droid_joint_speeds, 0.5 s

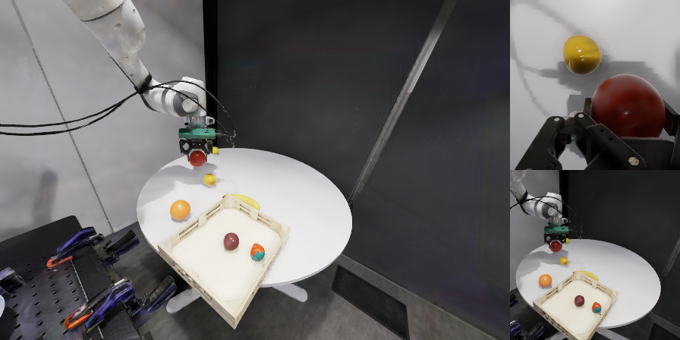R joints 19 34 -4 -105 6 141 -39, 629 186 117, 2 4 -100, -78 63 1, 70. Camera 194 -424 476, 74 48 -47, 58 -80 11

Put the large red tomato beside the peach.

[0.00, 0.22, 0.01, 0.08, 0.03, 0.14, -0.01, 0.63]
